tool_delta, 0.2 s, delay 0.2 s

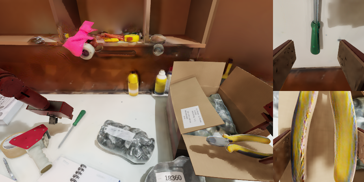R 309 291 201, -42 89 19, 6 -18 98, 61. L -335 435 456, 7 87 49, -99 1 12, 45. Base. Camera 535, 0 54 84, 100 -1 0

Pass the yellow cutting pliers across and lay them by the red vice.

R397474452497499510459 L502503527500500502499 B500500499
